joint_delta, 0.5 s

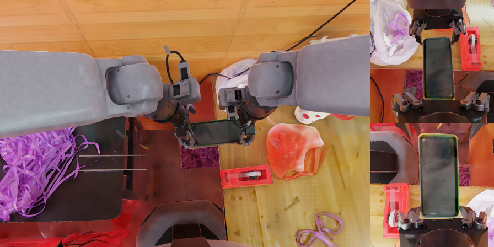R joints -100 -71 47 116 80 -21 -33, 368 -173 119, -1 4 -100, 100 0 -1, 79. L joints -66 -66 104 -113 -92 28 19, 370 -50 165, -1 -41 -91, -100 0 1, 89. Camera 174 3 796, 32 -3 -95, -9 -100 1

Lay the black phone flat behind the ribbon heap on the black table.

R500501500499500498502459 L519488507504501488482501
